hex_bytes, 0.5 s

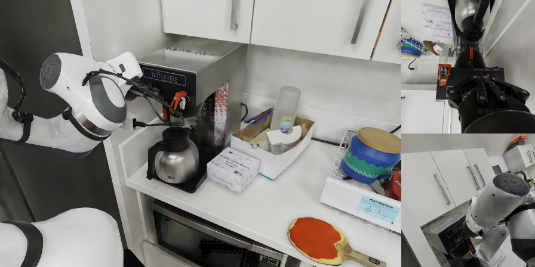R -137 338 754, 43 48 76, -87 0 49, 0. Camera 703, 0 54 84, 100 0 0

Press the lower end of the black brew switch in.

7E1800826800800800FFD
